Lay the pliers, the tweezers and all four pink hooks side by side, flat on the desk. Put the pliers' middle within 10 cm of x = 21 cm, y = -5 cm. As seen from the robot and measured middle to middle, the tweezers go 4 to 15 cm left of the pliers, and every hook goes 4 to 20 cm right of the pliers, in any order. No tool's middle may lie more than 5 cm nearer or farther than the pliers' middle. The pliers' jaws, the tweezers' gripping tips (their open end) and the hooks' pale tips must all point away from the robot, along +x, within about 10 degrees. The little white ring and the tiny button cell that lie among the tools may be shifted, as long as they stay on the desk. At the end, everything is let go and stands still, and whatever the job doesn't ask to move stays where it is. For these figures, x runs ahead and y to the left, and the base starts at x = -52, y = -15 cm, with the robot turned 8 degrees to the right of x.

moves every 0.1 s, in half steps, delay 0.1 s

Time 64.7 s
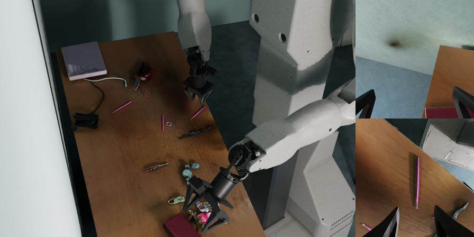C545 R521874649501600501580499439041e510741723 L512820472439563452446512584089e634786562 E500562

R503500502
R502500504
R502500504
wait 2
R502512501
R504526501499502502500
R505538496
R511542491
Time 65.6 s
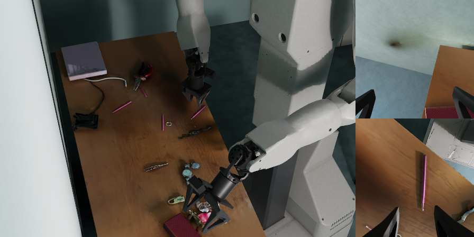C545 R519877650499600501579501438041e511743722 L512820472439563452446512584089e634786562 E500562

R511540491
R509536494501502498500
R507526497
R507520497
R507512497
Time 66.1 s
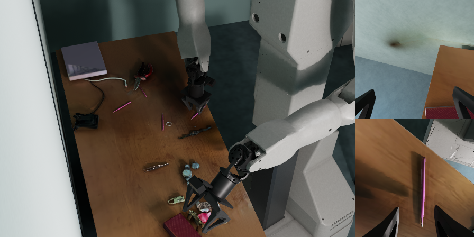C545 R519885648499600501578501438041e512748718 L512820472439563452446512584089e634786562 E500562

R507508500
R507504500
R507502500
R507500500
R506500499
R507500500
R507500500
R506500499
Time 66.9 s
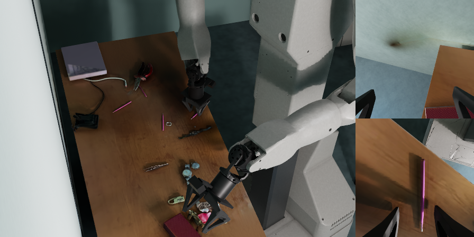C545 R519887648499600501578501437041e513749717 L512820472439563452446512584089e634786562 E500562

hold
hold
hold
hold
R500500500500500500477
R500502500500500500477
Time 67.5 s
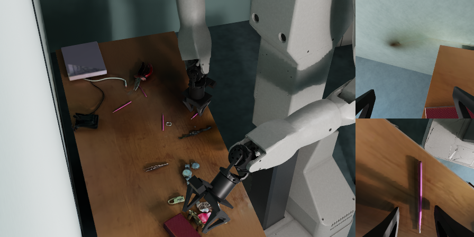C545 R520887648500600501578501438036e513749717 L512820472439563452446512584089e634786562 E500562

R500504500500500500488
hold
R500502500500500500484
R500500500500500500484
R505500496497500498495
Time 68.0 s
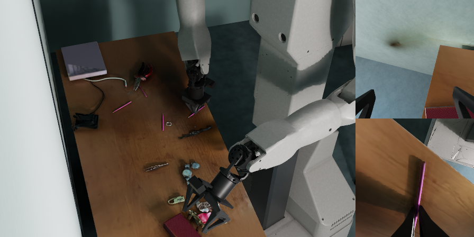C545 R519888649498600502578503438004e513750717 L512820472439563452446512584089e634786562 E500562

R509500494
R509500494
R509500494
R509492494
R507482493
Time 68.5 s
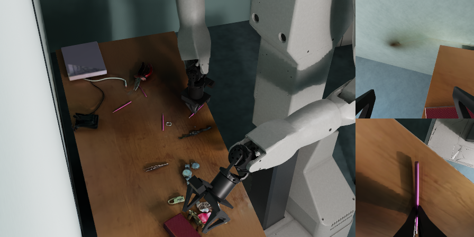C545 R519888649498600501578502438003e513749718 L512820472439563452446512584089e634786562 E500562

R507460497
R503440499
R493442510
R491454513
R491474506
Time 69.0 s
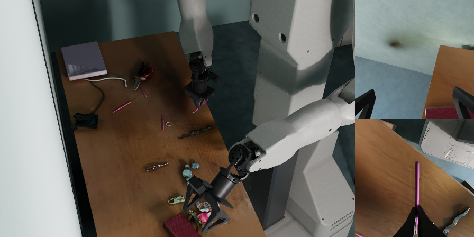C545 R522878648500600500579500439003e512745721 L512820472439563452446512584089e634786562 E500562

R495490504
R496496502
R497496501
R497496501
R497498501
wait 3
R488498499500502500498
R482498497500504500498
R444498493500512500498
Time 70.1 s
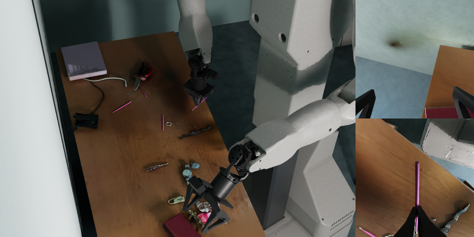C545 R522876648500600500578500438003e511743722 L512820472439563452446512584089e634786562 E500562

R409498488502520501498
R367496481501526503498
R353496474499528504498
R353498474501530503498
R359500476499530502498
